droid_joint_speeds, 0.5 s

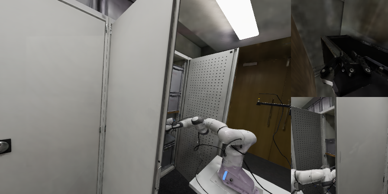R joints -31 88 47 -54 -45 180 -105, 928 -63 288, 83 18 -53, -51 -12 -85, 37. Camera -140 973 867, 80 -59 -9, -58 -81 9

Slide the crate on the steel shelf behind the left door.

[0.19, -0.12, -0.26, -0.03, 0.05, 0.11, 0.26, 0.57]
